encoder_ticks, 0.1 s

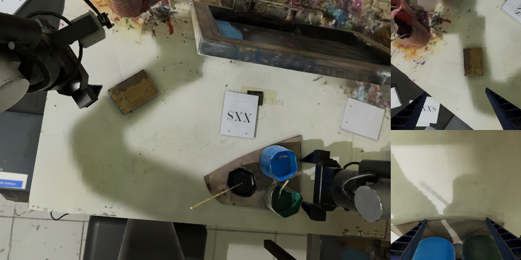R joints -6 -66 21 -98 -70 68 11, 249 -374 15, 0 10 -100, -100 -6 0, 103. L joints -38 45 -15 -106 59 92 100, 428 183 186, 27 -31 -91, -76 -65 0, 101. Camera 292 41 873, 6 -13 -99, 14 -98 14
1975,1301,2288,936,1255,2818,2177,103,1620,2564,1879,840,2717,3100,3191,101

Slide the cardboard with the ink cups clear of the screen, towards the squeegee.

1977,1303,2291,926,1258,2819,2186,103,1620,2564,1879,840,2717,3100,3191,102
